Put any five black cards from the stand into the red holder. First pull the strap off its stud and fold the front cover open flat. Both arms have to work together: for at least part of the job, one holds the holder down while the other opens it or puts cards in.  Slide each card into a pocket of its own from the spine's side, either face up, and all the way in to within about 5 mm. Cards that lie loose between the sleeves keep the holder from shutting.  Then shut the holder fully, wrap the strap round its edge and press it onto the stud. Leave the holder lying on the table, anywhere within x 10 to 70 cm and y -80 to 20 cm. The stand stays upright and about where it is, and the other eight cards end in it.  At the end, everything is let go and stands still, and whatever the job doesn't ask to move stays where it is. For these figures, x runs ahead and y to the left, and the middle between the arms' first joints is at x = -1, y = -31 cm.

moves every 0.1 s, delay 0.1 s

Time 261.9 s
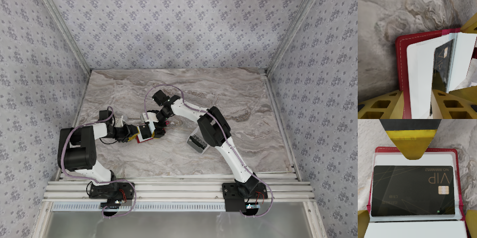C560 R464733368438575477465499593092 L449733361566570527565428526023

R496497495 L496508496497500504500
R496497496 L496508496497500503500
R497497497 L496508496497499503500
R497498498 L496508496497499504500
R498498499 L496508496497500503500
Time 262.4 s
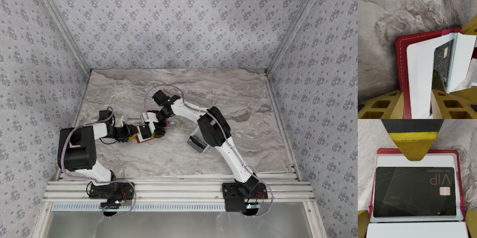C560 R464732367438575476464500593092 L449733361566570527565428526023

R498498499 L496508496497500503500
R498499500 L496508496497500504500
L496508496497500504500
R498500499 L496508496497499503500
R498502499 L496508496497499503500
R497503498 L496508496497499503500
R497504498 L496508496497499503500
R497505498 L496508496497500503500
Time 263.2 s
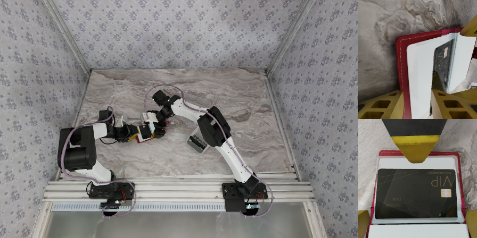C560 R463732367438574475464500593092 L449733361566570527565428526023

R497506499 L496508496497500503500
R498506499 L496508496497500504500
R498506500 L496508496497500503500
R498506500 L496508496497499503500
R498506500 L496508496497499504500
R498506500 L496508496497500503500
R498506500 L496508496497499503500
R499506500 L496508496497499503500
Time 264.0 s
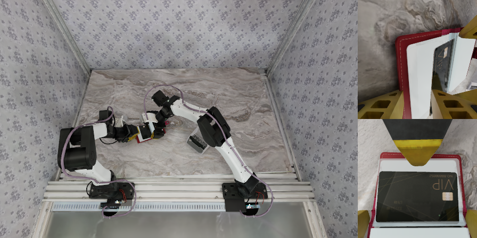C560 R463732366438574475463500593092 L449733361566570527565428525023

R500507500 L496508496497500504500
R501506500 L496508496497499503500
R501506500 L496508496497499503500
R501505500 L496508496497499503500
R501505500 L496508496497499503500
